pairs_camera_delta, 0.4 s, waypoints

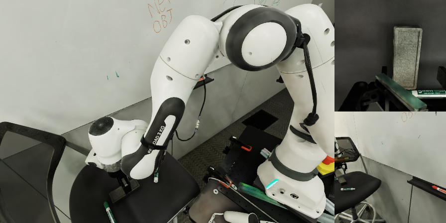R -181 294 691, 0 75 67, 58 54 -60, 74. Camera 653, 0 -75 -67

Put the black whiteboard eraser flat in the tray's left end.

position x=-1 y=+33 z=+31 rotation rx=-0.1 ry=+0.3 rz=+0.2 grip=+1
